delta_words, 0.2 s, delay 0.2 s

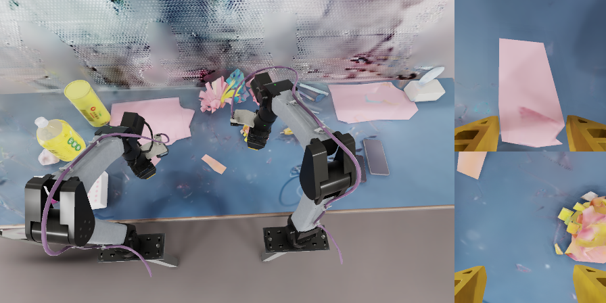R 95 718 444, -20 98 4, 21 0 98, 62. L -286 783 359, 0 99 11, 60 8 -80, 46. Camera 851, 0 88 47, 100 0 0

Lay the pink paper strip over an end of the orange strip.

R right 0 open 1 L right 123 up 1 away 24 ccw 10 tipright 4 close 10
